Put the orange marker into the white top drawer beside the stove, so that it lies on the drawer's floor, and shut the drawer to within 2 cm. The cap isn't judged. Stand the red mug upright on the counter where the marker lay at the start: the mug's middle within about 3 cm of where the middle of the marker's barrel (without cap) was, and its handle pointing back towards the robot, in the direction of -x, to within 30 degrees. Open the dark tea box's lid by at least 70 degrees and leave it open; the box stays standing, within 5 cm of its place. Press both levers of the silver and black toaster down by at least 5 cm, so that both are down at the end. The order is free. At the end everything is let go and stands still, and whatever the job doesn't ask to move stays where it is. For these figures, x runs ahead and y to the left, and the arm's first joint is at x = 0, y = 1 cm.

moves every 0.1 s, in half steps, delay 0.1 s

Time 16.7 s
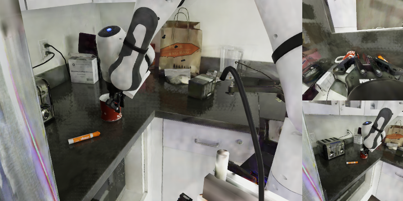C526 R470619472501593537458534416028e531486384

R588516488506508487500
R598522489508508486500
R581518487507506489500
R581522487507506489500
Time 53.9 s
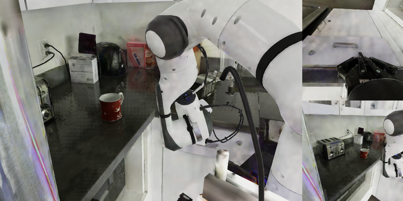C526 R549661495522579557406501535000e521526406

R497494523
R496494521
R495494519
R495494519
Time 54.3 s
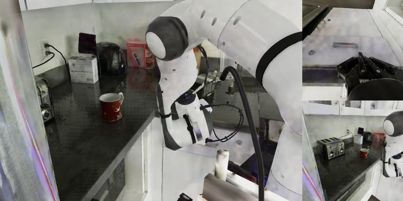C526 R549661496522579557406501535000e521527406

R496494516
R495494515
R495496512
R497496506
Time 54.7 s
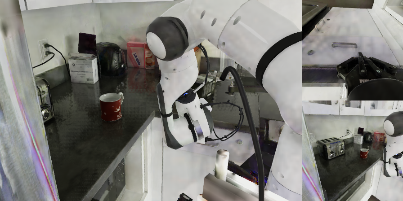C526 R549661497522579557406501535000e522526406

R499496505
R499496505
R499496505
R487468470
R474442436
R474402416498494501500
